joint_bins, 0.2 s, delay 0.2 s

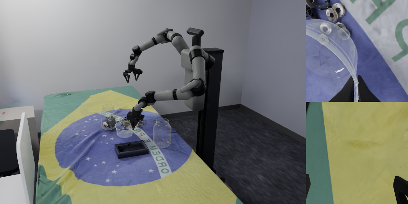R joints -54 97 -63 -96 -15 -34 -57, 306 -475 190, 0 -1 -100, 91 42 -1, 89. L joints -34 47 -51 -104 -37 11 -65, 477 133 57, 18 -11 -98, -84 49 -21, 3. Camera 918 1697 822, -32 -88 -34, -94 34 0

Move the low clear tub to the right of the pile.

128 128 128 128 128 128 128 253 126 129 129 126 130 128 126 8
